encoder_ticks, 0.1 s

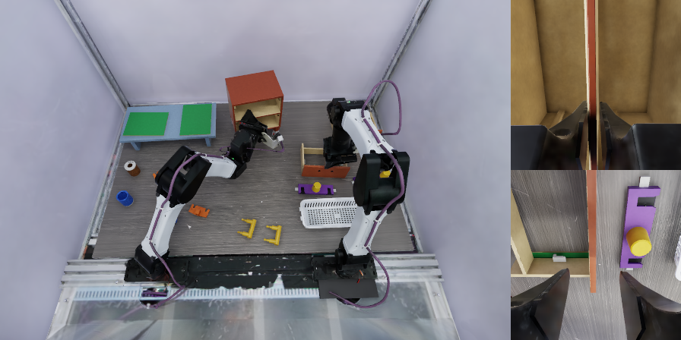R joints 3 107 92 -77 10 97, 347 -279 122, -2 -17 -98, -100 6 1, 45. L joints -39 132 77 56 -20 92, 534 -2 160, 95 -32 2, 2 1 -100, 11. Camera -164 -24 929, 51 0 -86, -1 -100 -1
2077,3270,3095,1176,2163,3150,45,1610,3552,2928,2685,1823,3091,11

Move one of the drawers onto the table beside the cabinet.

2077,3265,3047,1248,2164,3146,46,1608,3548,2929,2681,1821,3090,52
